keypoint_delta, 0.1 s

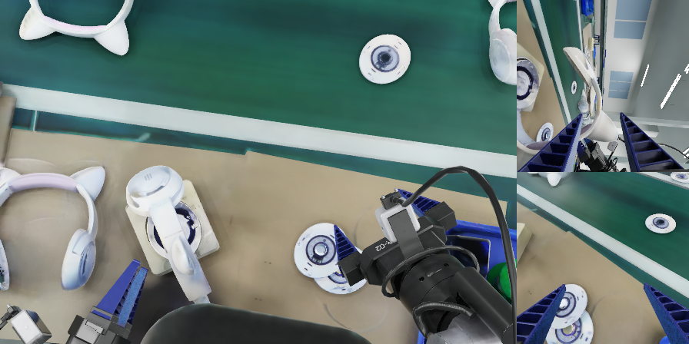R 157 1067 165, -39 62 68, 87 0 49, 103. L -153 967 74, 39 8 92, -4 -99 10, 50. Camera 1160, 0 98 20, 100 0 0

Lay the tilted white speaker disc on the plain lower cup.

R494509492493502480480502499 L487493488500496500501505499
